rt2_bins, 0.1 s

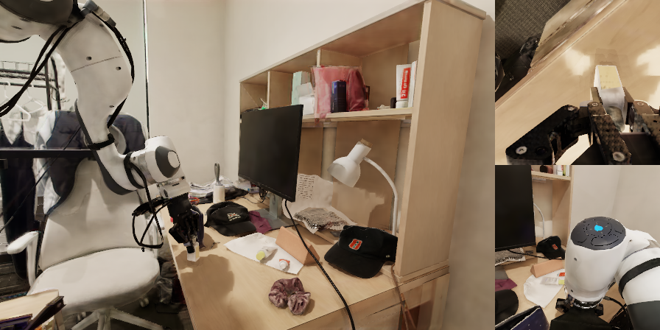R 479 179 62, 22 -24 -95, 77 64 1, 23. Camera 225 -489 418, 55 82 -14, 83 -56 2

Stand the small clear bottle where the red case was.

0 135 122 132 128 128 128 254
